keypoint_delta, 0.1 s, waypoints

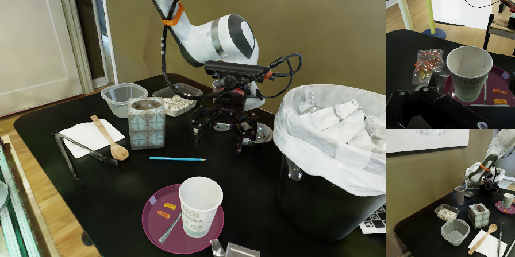R 65 325 412, -27 44 -86, -95 4 32, 88. Camera 492, 2 55 83, 100 -4 0

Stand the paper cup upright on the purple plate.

R496493502495507502495498503
